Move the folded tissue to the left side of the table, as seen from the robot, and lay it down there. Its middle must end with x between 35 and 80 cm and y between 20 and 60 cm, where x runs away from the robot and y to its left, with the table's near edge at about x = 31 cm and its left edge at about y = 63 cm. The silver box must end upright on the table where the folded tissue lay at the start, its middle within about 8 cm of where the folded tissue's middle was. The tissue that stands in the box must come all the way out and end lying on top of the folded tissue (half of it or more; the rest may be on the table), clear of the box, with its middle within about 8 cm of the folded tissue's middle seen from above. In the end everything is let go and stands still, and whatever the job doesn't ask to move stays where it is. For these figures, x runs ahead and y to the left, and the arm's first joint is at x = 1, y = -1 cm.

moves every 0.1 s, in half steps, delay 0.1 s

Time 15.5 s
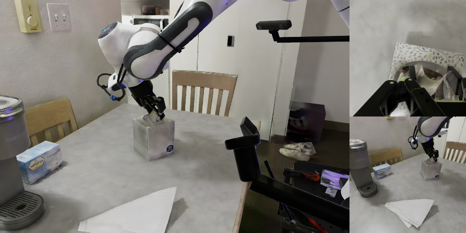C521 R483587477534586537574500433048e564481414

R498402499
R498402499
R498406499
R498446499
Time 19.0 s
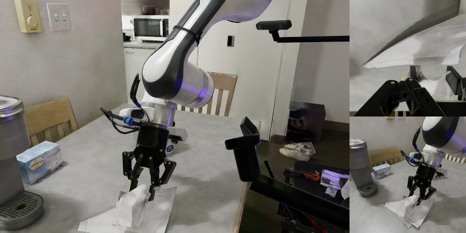C521 R478607384481587454592499461046e574469410

R497510501499500502540
R498500499499500502540
R500496500500502500540
R500498500500502500535
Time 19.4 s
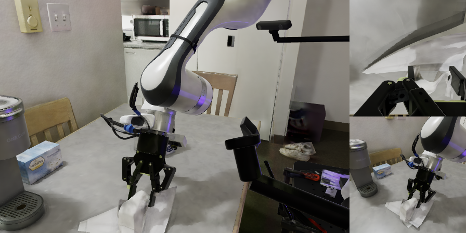C521 R478610384481587454592500461056e572471411

R502498501500500500527
R502498501500500500518
R502498501500500500510
hold
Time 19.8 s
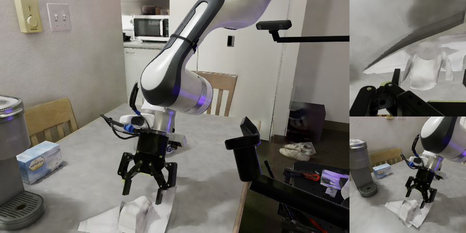C521 R478610384481587454592500461087e572471411

hold
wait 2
R503474503
R505448509
R506416525500500500478
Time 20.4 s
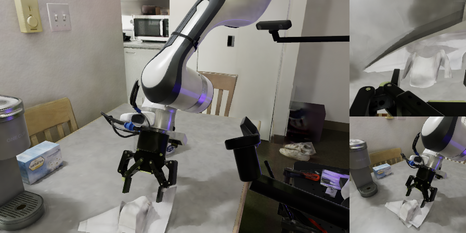C521 R478607385481587454592500461088e574469411

R508408536500500500478
R501432571503516497481
R493458598507532494490
R488482604514554489500
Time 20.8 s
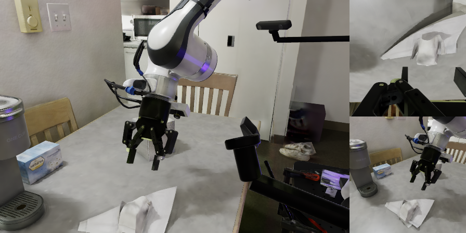C521 R478590397477588457588500453066e584461407

R486486595517572486500
R488486576518574484500
R497494540511544490500
R496494549509542489500
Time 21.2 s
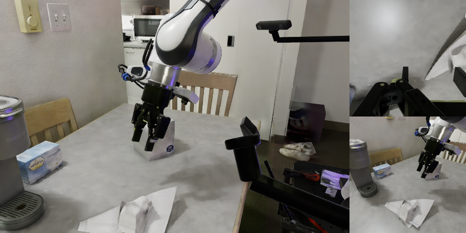C521 R476587415471593479557499418066e586459405

R493494539504536491500
R491490549508542488500
R494494532502536490500
R493492554507544485500
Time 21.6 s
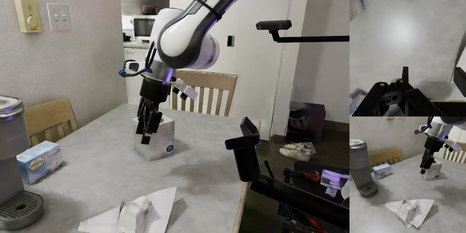C521 R475585424474596491530499405066e586459403

R491496533502536490500
R489490554503546484500
R490490566498570479500
R487484588499578473500
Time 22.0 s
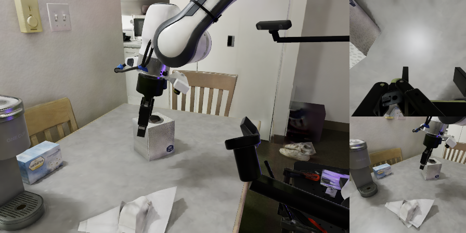C521 R475583434482598500493498400066e583461403

R483484582495578476500
R484486585490576478500
R485482592489576480500
R482482588489556486500
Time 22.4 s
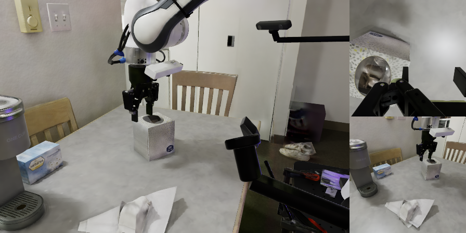C521 R473580453500600500437500422066e574468407

R480482583493534492500
R486490555495516498500
R491494533
R492498507
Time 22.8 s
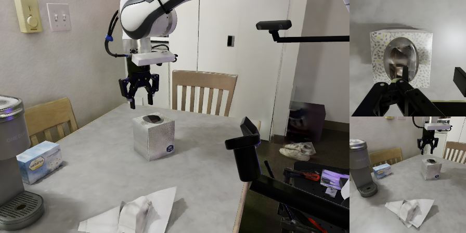C521 R471577468504600494421500439066e567476413

R496500500
hold
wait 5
R498520499504502502494
R500540500507502503494
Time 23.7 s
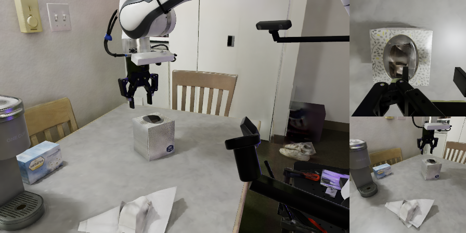C521 R470577469504600495421500439065e567477414

R503560499508500506495
R504562500508500506500
R504554502505500504500
R502548501
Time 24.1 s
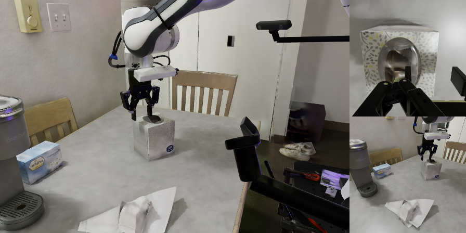C521 R471589469501600499421500439059e566478413

R498538499
R498532499
R498516499500500500460
R500504500500500500460
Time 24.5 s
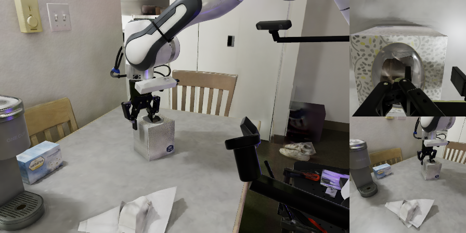C521 R471597469501600500421501439058e564480413

R498496499499500502460
R501498498500500500460
R501498498500500500461
R501498498500500500470
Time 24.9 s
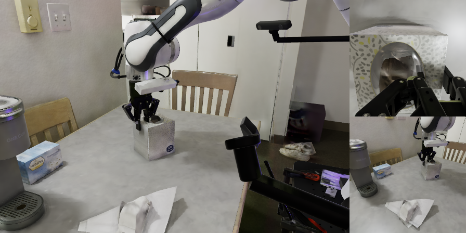C521 R471597469501600500421500439027e564480413

R503498499500500500475
R502498501500500500475
R500482500500500500475
R498466499
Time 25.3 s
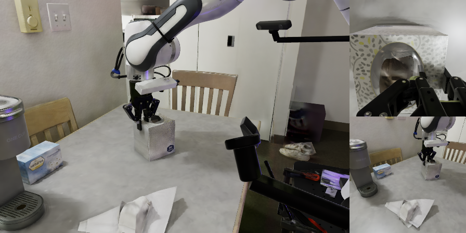C521 R471597469501600500421500439025e564480413

R500454500
R502454501
R501476503
R502494501
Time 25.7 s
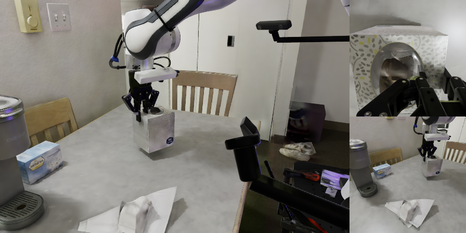C521 R471588469500600500421500439025e566477413

R500504500
hold
hold
hold
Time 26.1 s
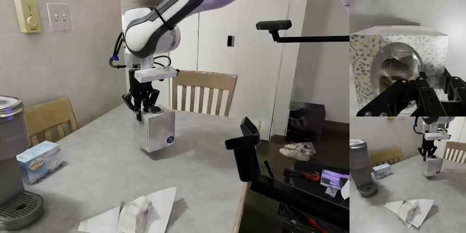C521 R471588468501600500421500439025e567476413

R521502507
R543502513
R581498519
R600494521
R620496526
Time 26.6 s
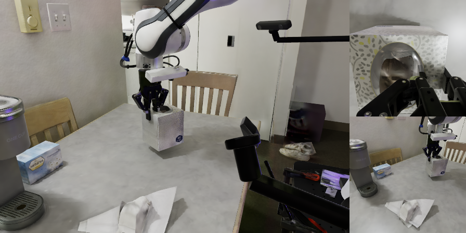C521 R482588472501600500421501439025e572471412

R626500528
R627500529
R626498528
R616498524
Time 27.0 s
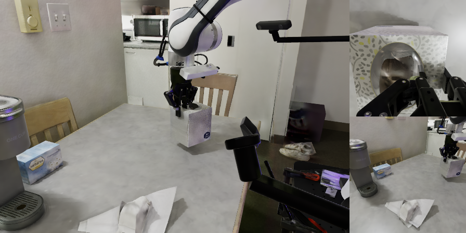C521 R508588478501600500421501439025e585461412

R606498522
R577508515
R554518511
R526536505
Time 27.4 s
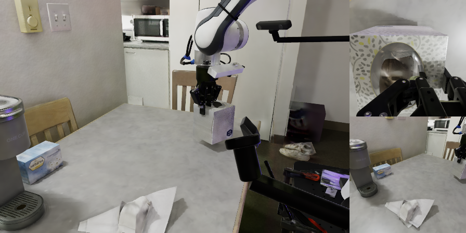C521 R528588483501600500421501439025e594456412

R516544503
R504538502
R500524500
R498506499
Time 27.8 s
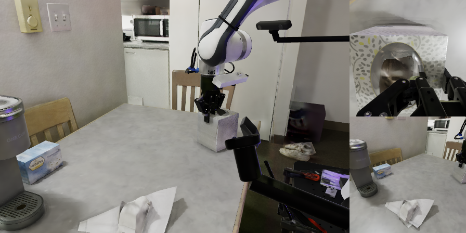C521 R531596484501600500421501439025e592458414

hold
R500500500499500502533
R498500499499500502533
R500500500500500500533
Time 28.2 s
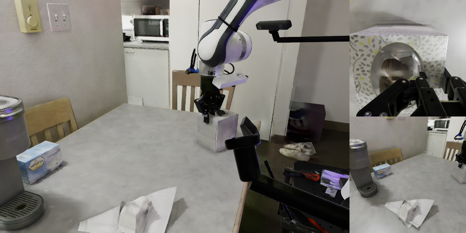C521 R531597484500600500421500439028e592458414

R501500498500500500525
R501500498500500500517
R501500498500500500508
hold
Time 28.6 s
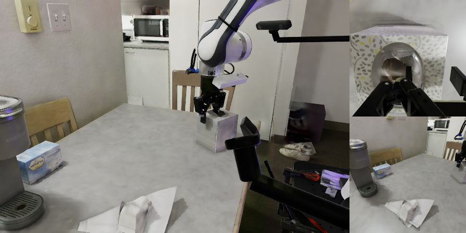C521 R531597484500600500421500439057e592458414

hold
R500480500
R500458500
R503424499500500500530
R503408499500500500530
